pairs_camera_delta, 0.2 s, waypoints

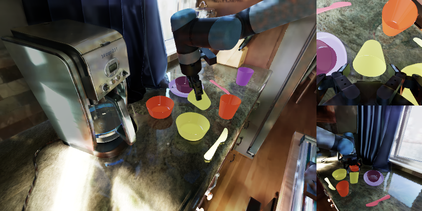R 154 -57 638, 29 69 66, 14 66 -74, 85. Camera 429, -1 -80 -60

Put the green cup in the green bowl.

position x=+7 y=+14 z=+14 rotation rx=-0.1 ry=+0.2 rz=+0.0 grip=+1
